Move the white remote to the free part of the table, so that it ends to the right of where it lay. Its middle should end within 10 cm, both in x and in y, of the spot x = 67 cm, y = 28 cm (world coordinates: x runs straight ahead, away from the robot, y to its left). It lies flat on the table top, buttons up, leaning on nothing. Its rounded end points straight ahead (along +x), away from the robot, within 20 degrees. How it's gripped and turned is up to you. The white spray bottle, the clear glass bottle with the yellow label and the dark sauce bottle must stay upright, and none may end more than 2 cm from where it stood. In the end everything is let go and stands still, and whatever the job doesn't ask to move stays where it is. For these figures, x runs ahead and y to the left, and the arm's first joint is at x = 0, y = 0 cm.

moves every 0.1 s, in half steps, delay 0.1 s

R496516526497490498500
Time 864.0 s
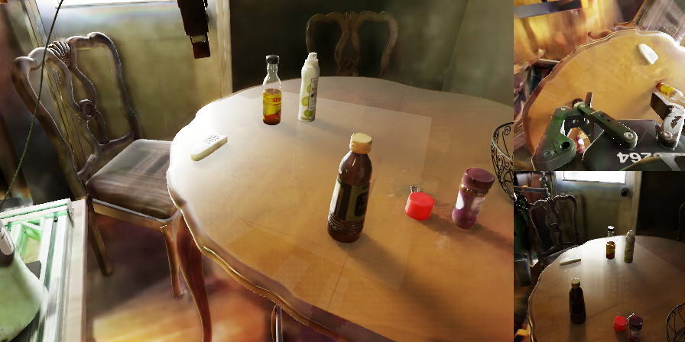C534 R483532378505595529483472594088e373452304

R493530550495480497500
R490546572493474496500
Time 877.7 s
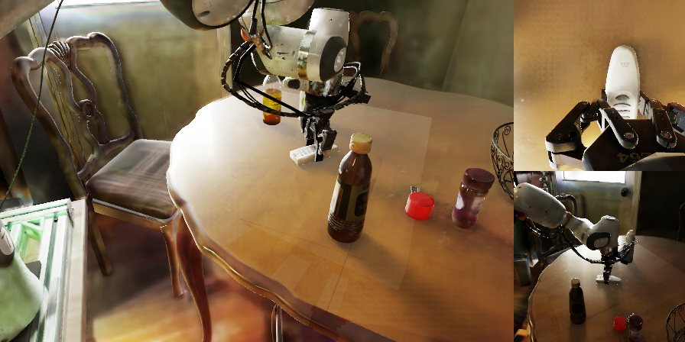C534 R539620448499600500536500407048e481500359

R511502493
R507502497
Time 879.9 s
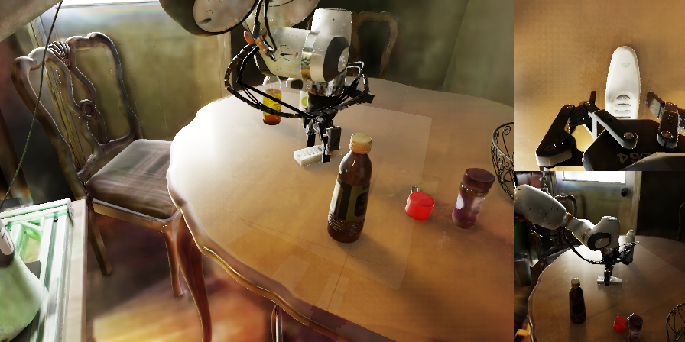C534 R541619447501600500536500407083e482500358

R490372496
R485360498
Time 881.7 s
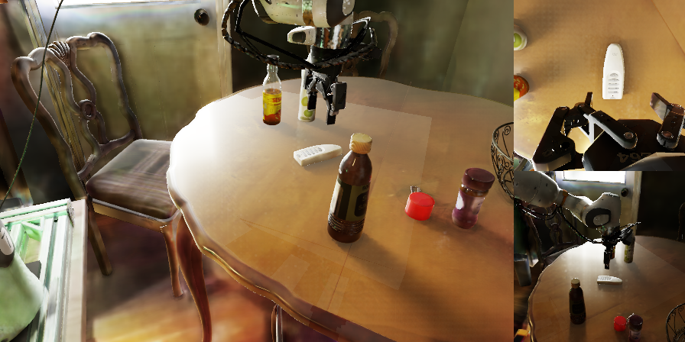C534 R540594446499600500536500407088e478485354

R505498503
R505500503
R503500502
hold
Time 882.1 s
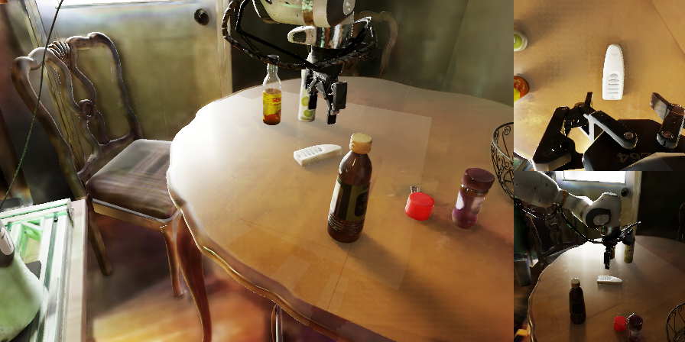C534 R540594447499600500536500407088e478486354

hold
hold
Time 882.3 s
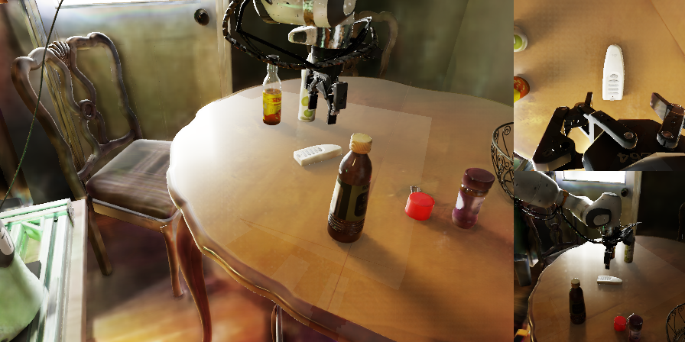C534 R541594447499600500536500407088e478486354

hold
hold
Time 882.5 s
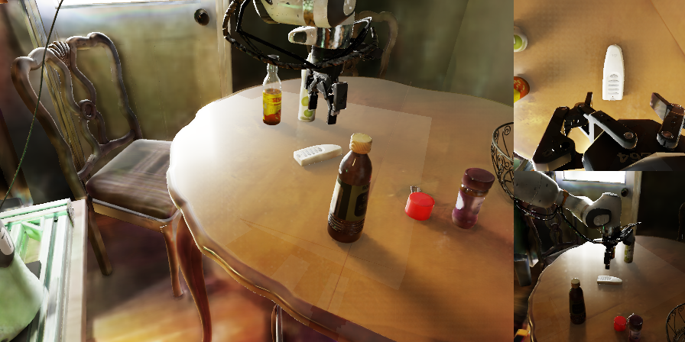C534 R541594447499600500536500407088e478486354

hold
hold
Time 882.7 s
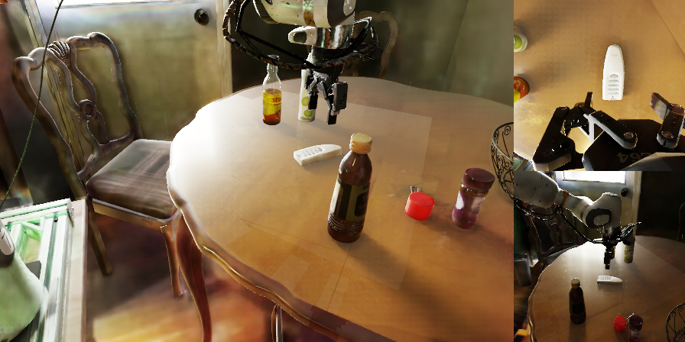C534 R541594447499600500536500407088e478486354

hold
hold
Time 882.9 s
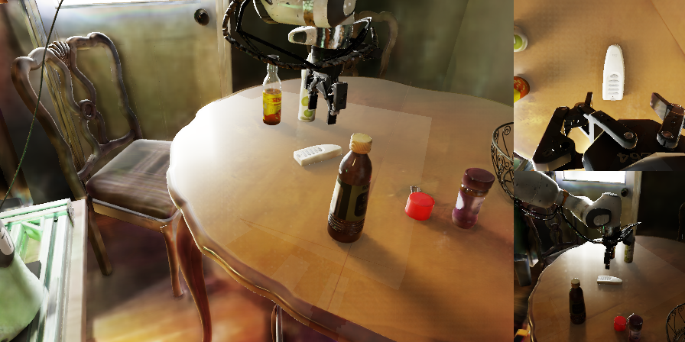C534 R541594447499600500536500407088e478486354

hold
hold
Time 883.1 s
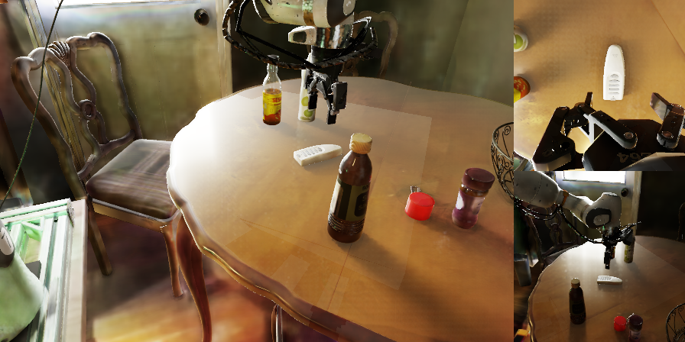C534 R540594447499600500536500407088e478486354

hold
hold
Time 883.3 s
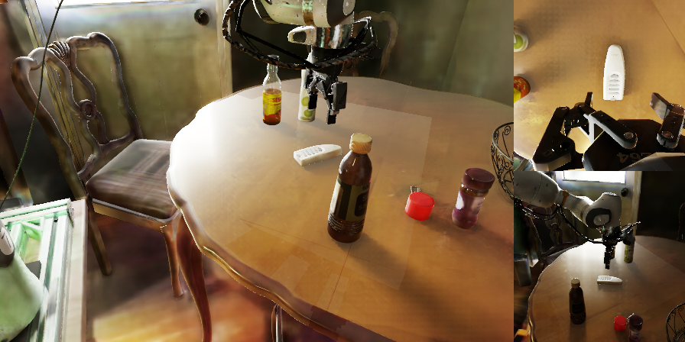C534 R540594447499600500536500407088e478486354

done
